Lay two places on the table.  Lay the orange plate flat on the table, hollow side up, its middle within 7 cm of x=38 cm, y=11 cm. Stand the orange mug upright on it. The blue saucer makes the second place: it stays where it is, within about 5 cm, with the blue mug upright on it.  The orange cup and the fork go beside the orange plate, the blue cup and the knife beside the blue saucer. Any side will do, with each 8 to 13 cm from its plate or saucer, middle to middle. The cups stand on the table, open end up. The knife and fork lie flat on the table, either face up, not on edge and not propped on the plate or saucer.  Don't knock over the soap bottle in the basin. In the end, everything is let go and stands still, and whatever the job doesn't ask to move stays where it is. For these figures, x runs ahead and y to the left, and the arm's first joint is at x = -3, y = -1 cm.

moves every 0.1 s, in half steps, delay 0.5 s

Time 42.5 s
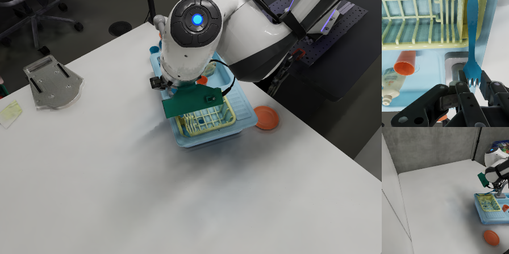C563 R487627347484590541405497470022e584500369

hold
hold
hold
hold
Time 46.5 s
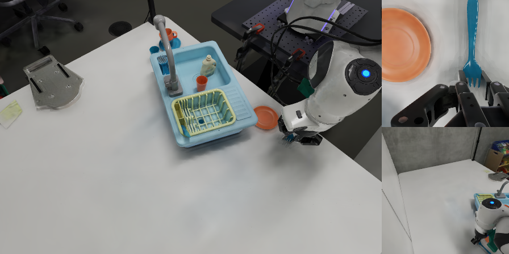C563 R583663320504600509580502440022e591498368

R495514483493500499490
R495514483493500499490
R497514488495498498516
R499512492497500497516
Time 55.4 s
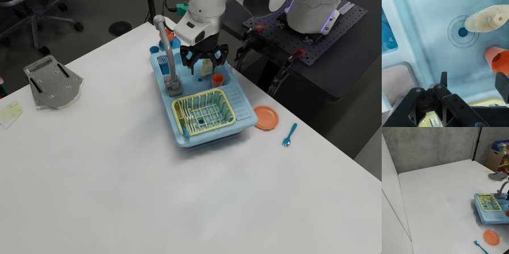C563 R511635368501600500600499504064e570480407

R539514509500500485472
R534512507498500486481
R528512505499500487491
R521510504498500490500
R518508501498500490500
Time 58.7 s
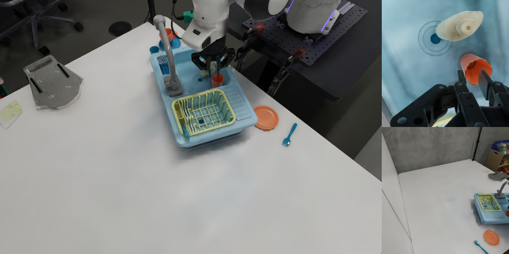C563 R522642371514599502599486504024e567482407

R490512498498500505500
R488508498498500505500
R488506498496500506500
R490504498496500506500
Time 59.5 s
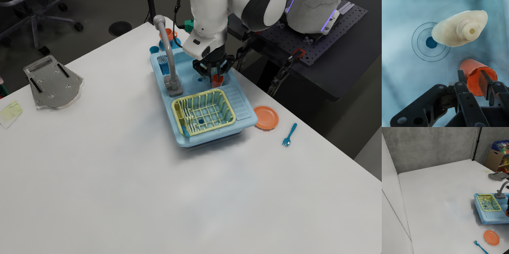C563 R522647371515599501599485504024e563485406

R501502502499500503479
R503500503501500502488
R504498505500500500495
R504498505
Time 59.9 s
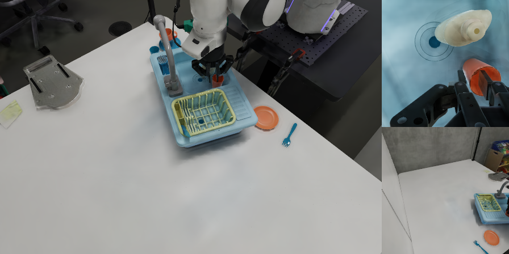C563 R521647371514599500599486504021e563486406

R503498503
R504498505
R503498503
R503498503
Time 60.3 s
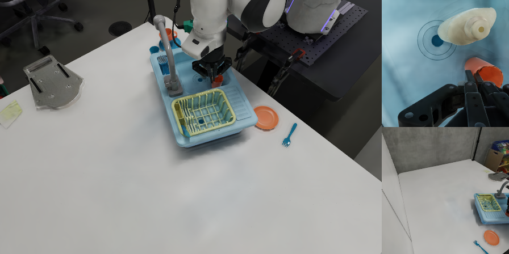C563 R520647371513599500599487504005e563486406

R503498503
R512482508503500497496
R521464513505500491496
R518438512505500491496
R509414505504502494496
R503408501
R502412499
R502426499
R501440497499504498496
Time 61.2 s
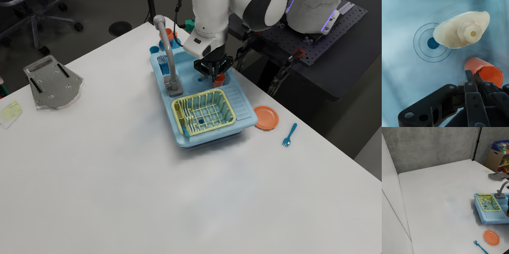C563 R523645372515599501599485504005e566483407

R498454494
R497462493497502499496
R494470492498502501496
R494472492
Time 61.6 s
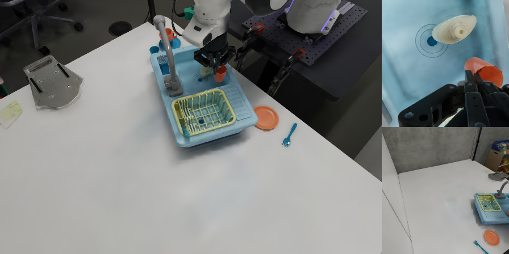C563 R522635372514599502599486504005e571479410

R495478493
R498480494
R500484496
R500486496
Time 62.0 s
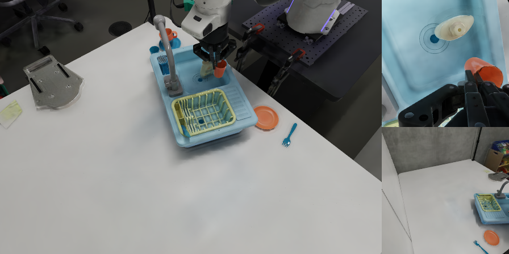C563 R521631372512599501599488504005e575477412

R500486496
R500486496
R500486496
R500488496
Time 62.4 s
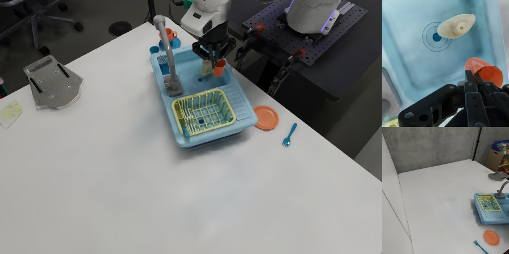C563 R520630371512599501599488504005e576476412

R498494494
R497498497
R497502497
R497504499
R497504499
R499504498
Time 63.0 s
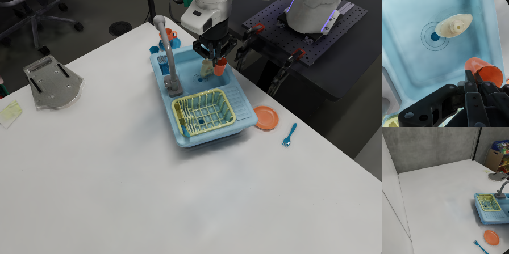C563 R520628371513599501599487503005e577475413

R499504498
R499504498
R499504498
R499504498
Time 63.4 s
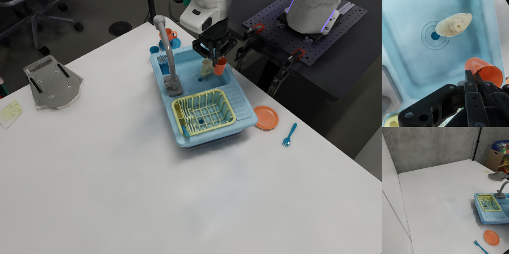C563 R520628371513599500599487503005e577475413

R499504498
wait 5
R511490489500510500496
R521480478501520502496
R543470458501544502496
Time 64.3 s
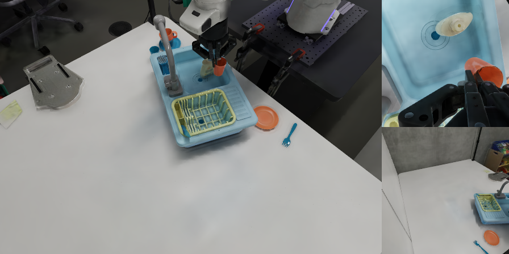C563 R520628371513599501599487503005e577475412

R562460443501562502496
R578458434501576502496
R587460434501584502496
R587468439502590504496
R584476442502592506496
R577486445501594506496
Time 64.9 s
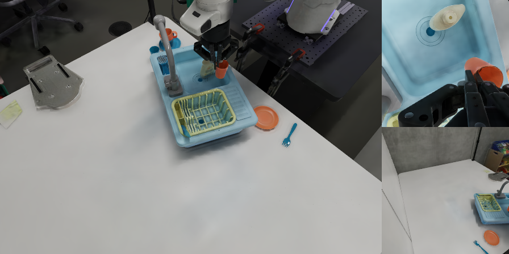C563 R523627365514599498598486486005e579475412

R573492447501594506496
R569496449501594506496
R567498447501594506496
R567502447501594506496
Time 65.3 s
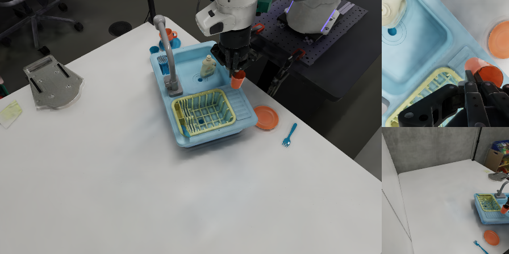C563 R536622353513599494583485446005e585473410

R566504446499596507496
R566512446499596507496
R564520446501594506496
R560538448501592506496
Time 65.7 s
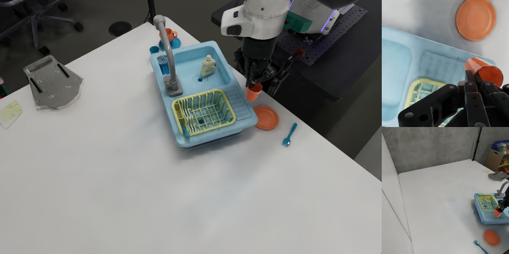C563 R548623341508599490544487411005e591472407

R557550445501592506496
R548580449500586504496
R540602450500582504496
R524620459500566504496
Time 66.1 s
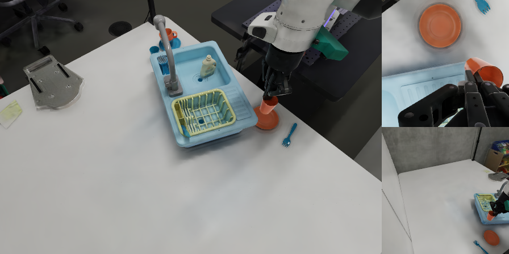C563 R558623332503599488503488401005e594472403

R510632467501552506496
R498620475499536507496
R490602482498524505496
R486576487496514506496
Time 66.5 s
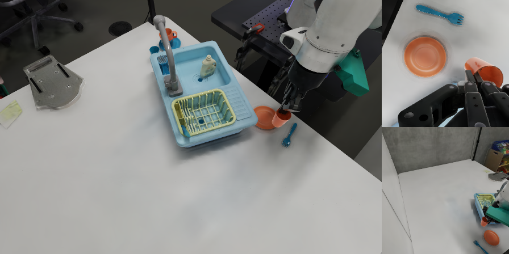C563 R568631324498599489460489409005e596477393

R485554489496508506496
R490536491495504504496
R492526492495504504496
R495516493494504502496
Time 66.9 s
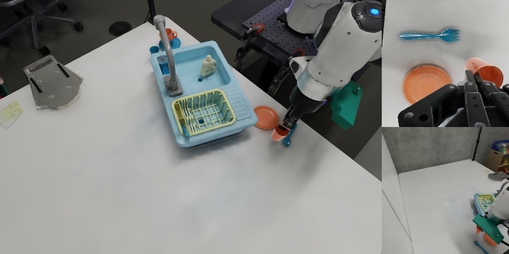C563 R571650321495600492441490420005e596488377

R496512495
R496508495
R496504495
R498502496
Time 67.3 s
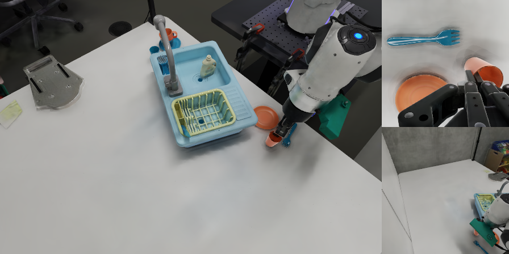C563 R570656321494599492440490420005e595493371

hold
hold
hold
R501500502498500501520
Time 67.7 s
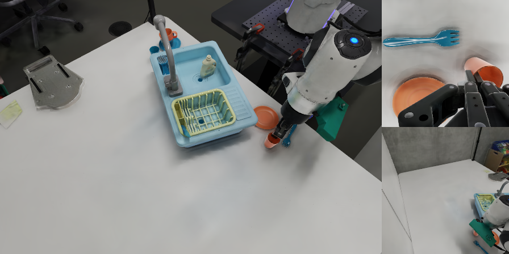C563 R570658320494599492440490421005e594495370

R500500504501500502520
R501500506501500502519
R500498504501500502510
R502496504
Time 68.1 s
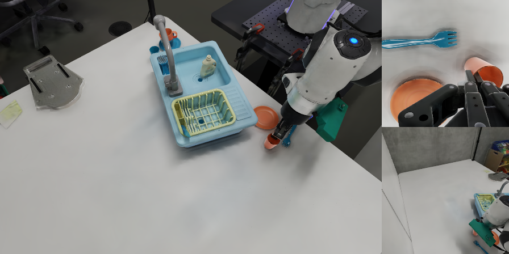C563 R570658319493599490439488422005e594495370

R501496502
R500496500
R498496501
R496496502
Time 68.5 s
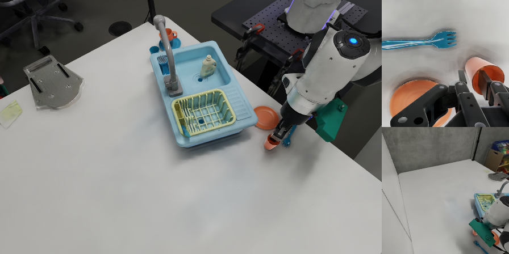C563 R570658320493599490439488422024e594496369

R496496502
R498496501
hold
hold
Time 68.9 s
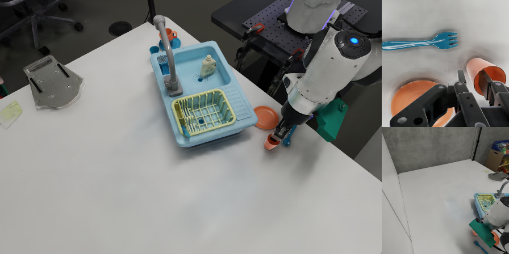C563 R570658320492599490439488422024e594496369

hold
hold
hold
hold
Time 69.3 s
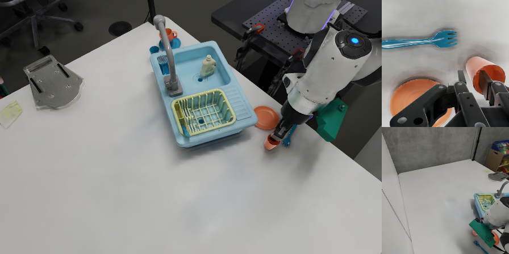C563 R570658320492599490439487422024e595496369

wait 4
R500486500
R500470500
R501450502
R502438504
R498410505500502496500
R496388506499506494500
R482380508496510491500
R472378510493514488500
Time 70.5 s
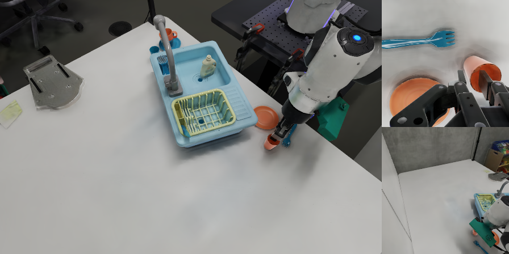C563 R569655319491599489439486422024e596493372

R429394511488522483508
R393410509484528478508
R356434503481532476506
R336452494478534475500
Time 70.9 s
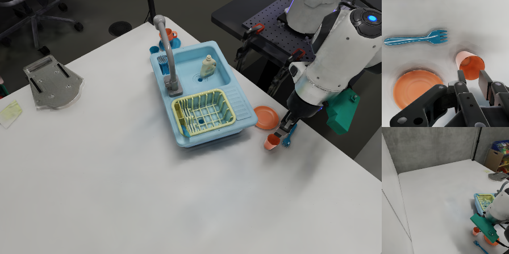C563 R568642318492599488437486423024e596485380

R329468482476532473500
R331480470474532474500
R332496463474530474500
R332510459473530472500
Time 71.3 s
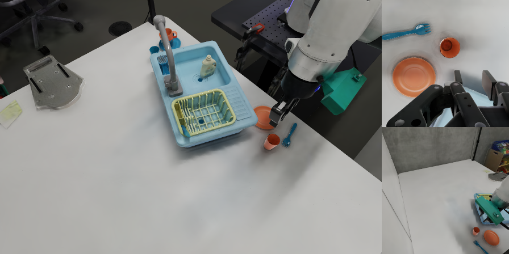C563 R555627320497598481426486435032e592477393

R351524457475526476500
R367532455478522479500e403568476
R399536456480516483500e417564475
R419538459483512486500
